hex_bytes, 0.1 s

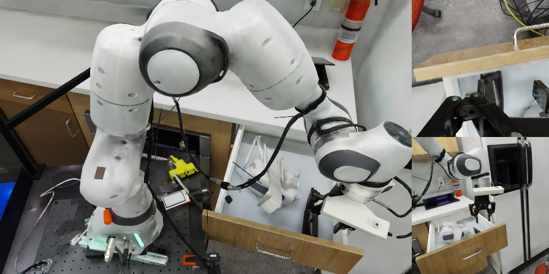R 319 741 392, -15 99 -2, -90 -13 41, 61. Camera 875, 0 72 70, 100 0 0

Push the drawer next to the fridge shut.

8F27BE8107AE7268684CD
